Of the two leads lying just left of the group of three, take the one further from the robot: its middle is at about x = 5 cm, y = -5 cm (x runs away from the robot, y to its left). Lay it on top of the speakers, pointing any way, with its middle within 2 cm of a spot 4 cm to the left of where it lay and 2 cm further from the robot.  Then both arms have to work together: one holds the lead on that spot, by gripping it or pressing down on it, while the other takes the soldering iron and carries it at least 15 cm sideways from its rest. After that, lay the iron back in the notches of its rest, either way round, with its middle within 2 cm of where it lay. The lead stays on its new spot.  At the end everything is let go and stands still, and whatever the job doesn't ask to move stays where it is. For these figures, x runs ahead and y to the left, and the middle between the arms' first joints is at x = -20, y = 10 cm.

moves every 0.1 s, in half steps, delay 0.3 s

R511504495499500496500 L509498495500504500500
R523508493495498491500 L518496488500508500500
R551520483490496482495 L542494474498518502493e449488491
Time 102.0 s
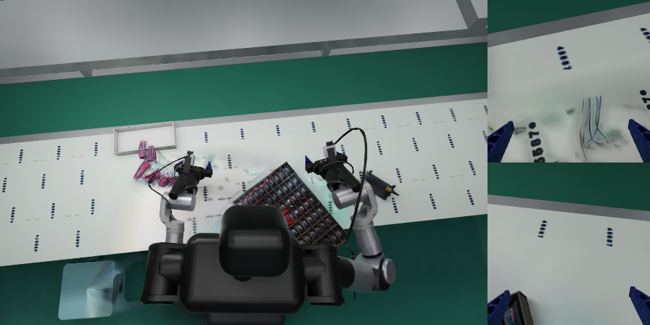C573 R581775346478559577596499528104e611745232 L451806347515558580599498483103e435770227

R572528476486496474495 L560492462497528504493e432484492
R596538467481494465492 L582486447497540504487
R608540463479492461494 L596484439497544504490
R619544458476492458492 L602484436497546504486
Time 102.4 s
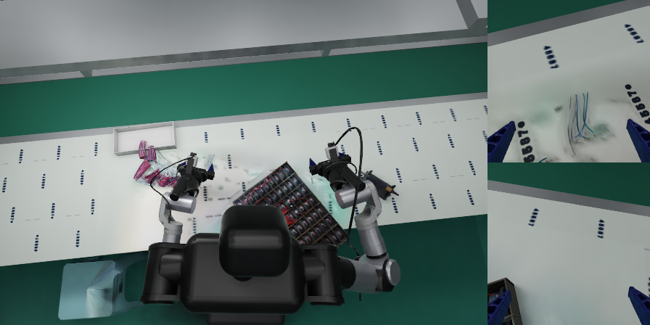C573 R590779343484567573594489531099e614741231 L458805343524559577596499471097e429769226

R619544458476492458494 L605486432497548504490
R617546458478494458492 L604488434497548504486
R613548455475492460494 L604492434497548504490
R613546455475492460492 L604500436497544504488
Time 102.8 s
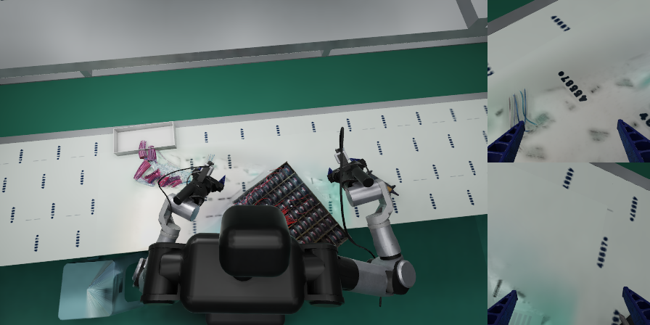C573 R613787335501579561585467541090e620732230 L479802329546561564581501441080e421766227

R619546456476492458494 L604506436497540504492
R613548455476492458492 L606512434498540502489
R611544457478492458494 L604518434498540502493
R596536465481492465493 L600522433497538504490
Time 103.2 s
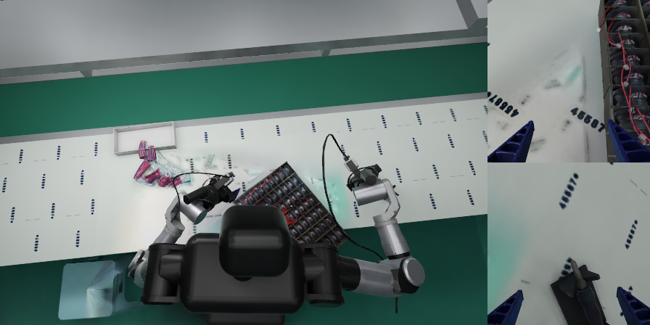C573 R638796326524585547569451553080e622726231 L500802316562564545558501419064e420766233

R583532469484494471500 L598524435497538504493
R555520482488496482500 L584520445498532502492
R530514486493500489500 L569518455498526502495
R512504498 L545512470498518502500
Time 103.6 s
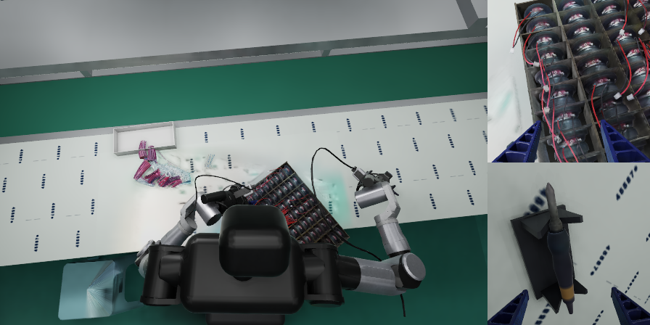C573 R658804319544582538551443564071e623726232 L521806302571566525533501406051e425768240

R500506498 L527508482498510502500
L513504492
L505500497e494496513
Le492496511
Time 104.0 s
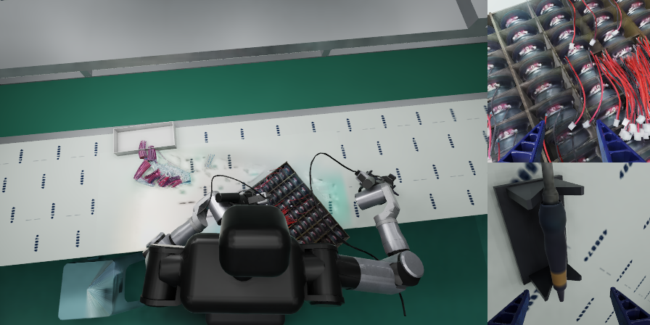C573 R662805318548580536548442566071e622727233 L531809296573567515520500402047e430769246

hold
hold
hold
hold
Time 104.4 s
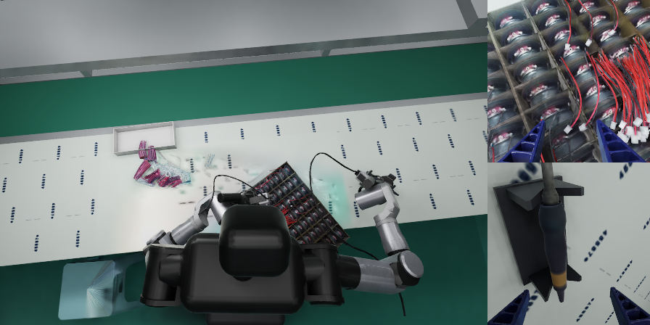C573 R662806318548580536548442566071e622727233 L532809295573567514520500402047e430769247

hold
L510504497500500500488
L516510498500500500488
L523518497500500500473
L527524498502500500479
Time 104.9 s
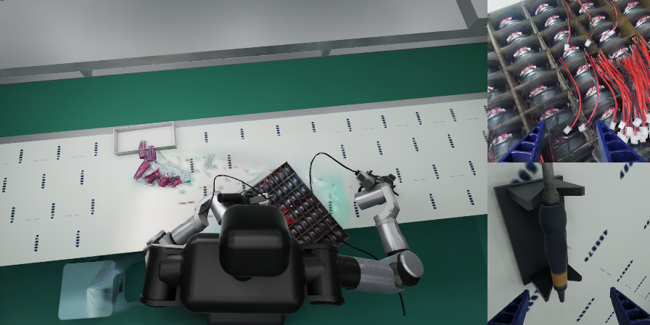C573 R662806317548580536548442566071e622727233 L533809295573567514519500402042e431769247

L522524499500500500489e506498515
L512522500e497496520
L504520503
L502520500
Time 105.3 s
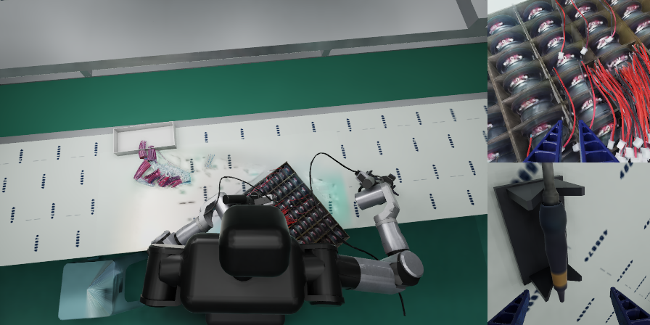C573 R662806317548580536548442566071e622727233 L538813294573566514520499402016e434769247

L500512502
L500504502
hold
hold
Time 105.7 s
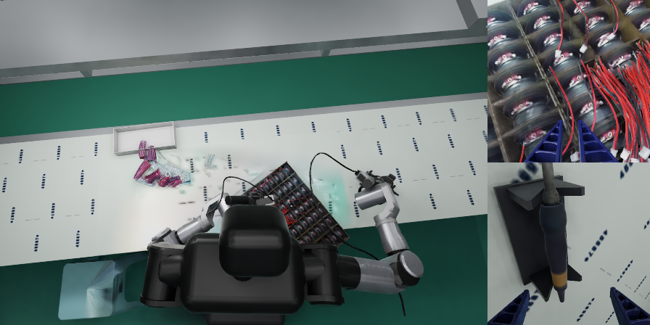C573 R662806317548580536548442566071e622727233 L539816294573567514519499402015e434769249

L500502502502500500484
L500502502502500500485
L498502500500500500495
L498502500500500500495
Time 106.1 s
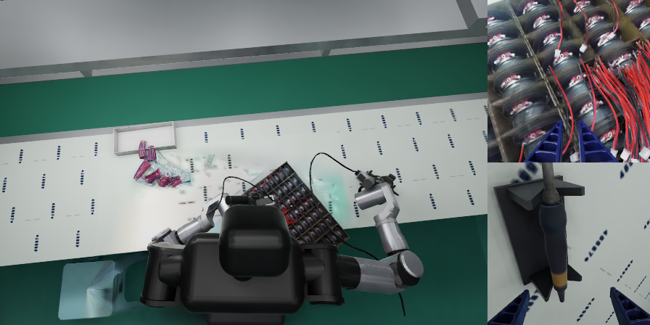C573 R662806317548580536548442566071e622727233 L539816295573567514519500402006e434769249

L498502500500500500495
R502508502 L498488500
R503516505 L498476500
R505536511500498502488 L487472508497486506495
R506550517500496500488 L473474516496474514495
R510552516500498500489 L469482516492460517495e520506491
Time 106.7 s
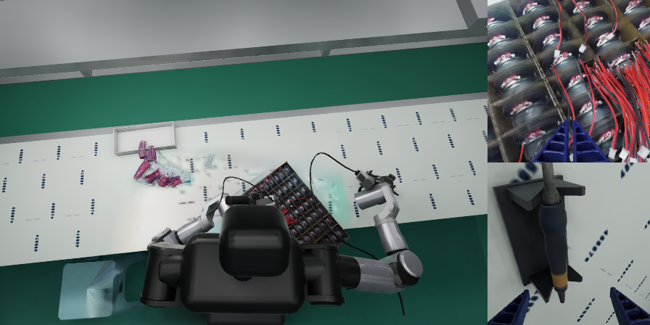C573 R662807318548580535548442566071e621729234 L539814294573567514519499402006e434769249

R510548516500498500495 L463492519489450521495e529506496
R516538514 L477506507494472513495
R516536514 L492514503497492504495
R516524512 L494522501
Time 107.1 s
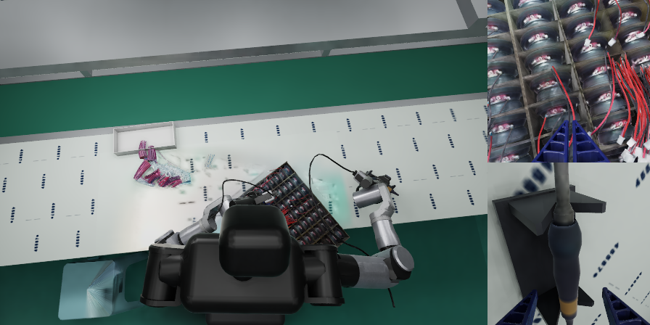C573 R664817321547580537547442567055e619734238 L531812298556578528547498412006e437770247

R511518508 L496518501e481494518
R505508505 L498510502e481494520
R502504502 L498504500
L498504498
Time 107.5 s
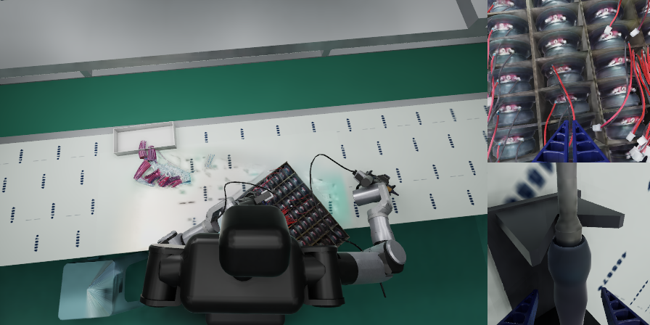C573 R667823323547580536547442567055e616738242 L530815298554578530551497414005e438770247

L498504498
hold
hold
hold
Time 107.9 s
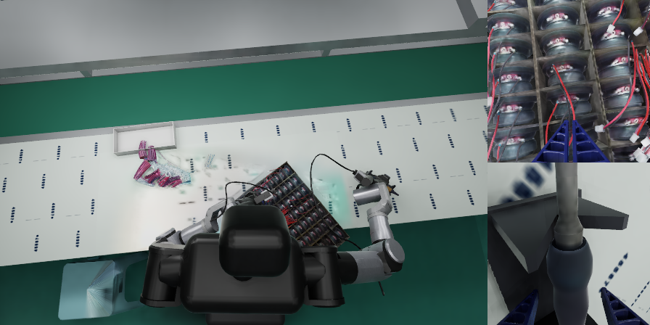C573 R667824324547580536547442567055e616738243 L530815299554578530550498414005e437770249

R500500500500500500460
R500500500500500500460
R500500500500500500460
R500500500500500502475
R500500500500500502475
R500500500500500500475
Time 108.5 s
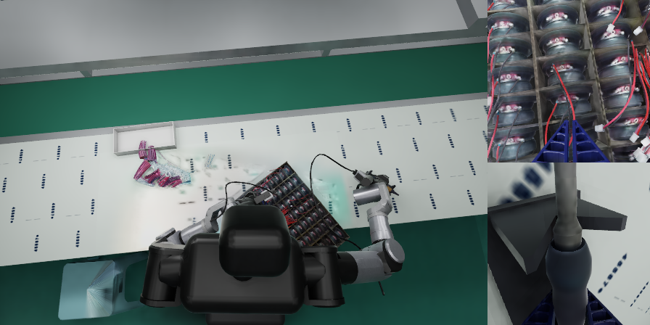C573 R667823324547580537547442567025e616738243 L530815299554578530550498414005e437770249

R500488500
R500476500
R500446502
R496426501
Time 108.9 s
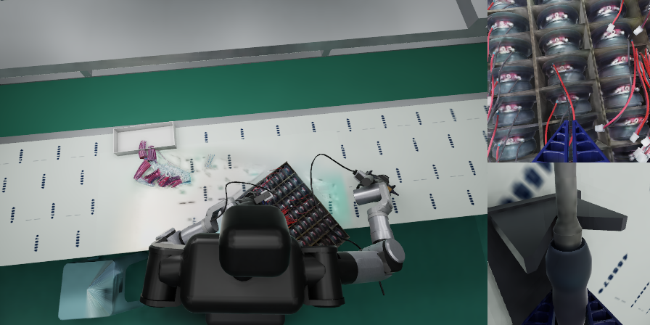C573 R667823324546581536547443567025e617737242 L530815299554579530550498414005e437770249

R465436505
R435460503
R400482504
R384490504
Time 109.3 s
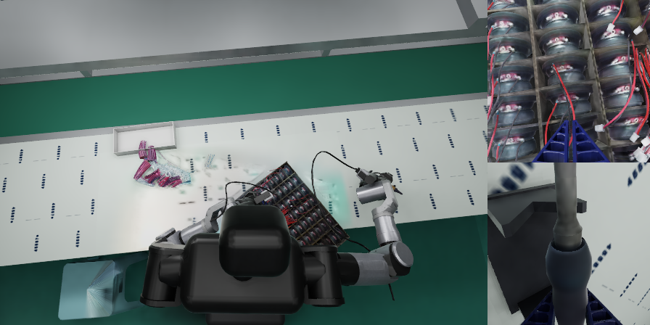C573 R665812323547581536548442567025e619733240 L530815299554579530550498414005e437770249

R366502503
R368500506
R384498506
R402498506
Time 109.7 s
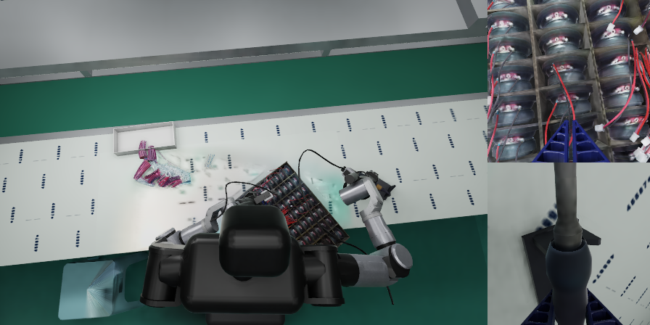C573 R643810323548580536548442567025e618736239 L530815299554579530550498414005e437770249

R437498505
R459498504
R484498500
R492498501
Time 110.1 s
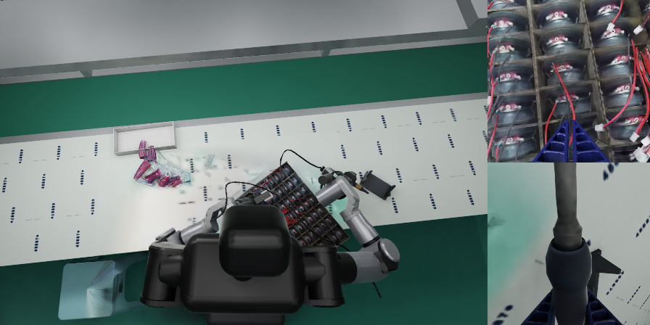C573 R623810324547581536547443567025e613742242 L530815298554579530550498414005e437770249

hold
hold
R512498502
R526498502
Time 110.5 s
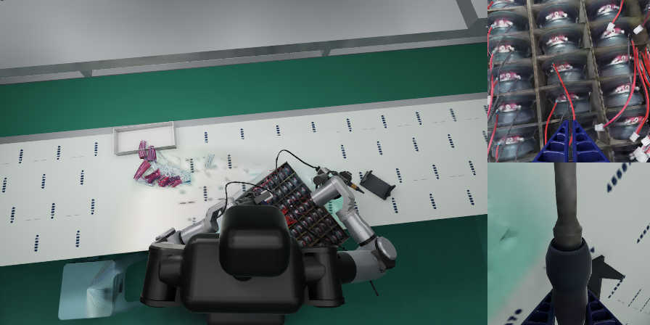C573 R621810324547581536547443567025e613743243 L530815298554579530550498414005e437770249

R563498499
R587500496
R618498496
R632498496
R638496495
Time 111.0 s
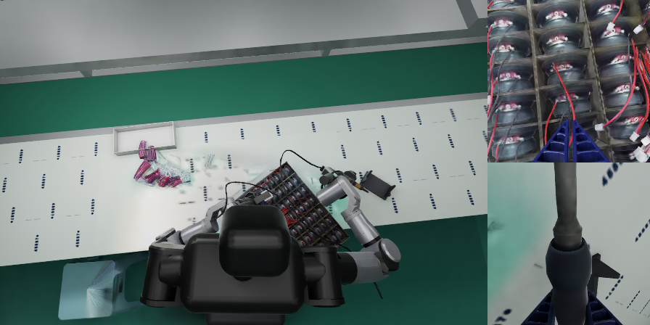C573 R631810324546581537547443567025e615739241 L530815298554579530550498414005e437770249

R632496494
R606504495
R579514495
R543538498
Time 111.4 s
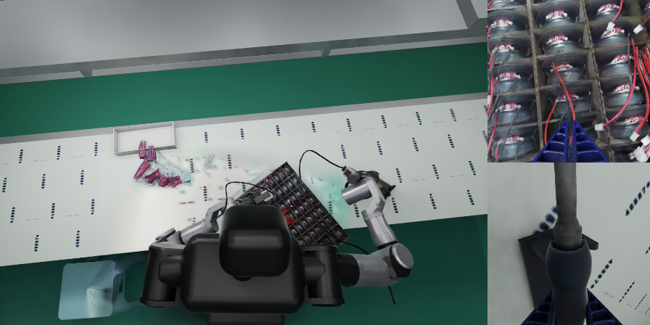C573 R656810324546581537547443568025e619733239 L530816298554579530550498414005e437770249

R521560497
R505554497
R504534499
R504522503
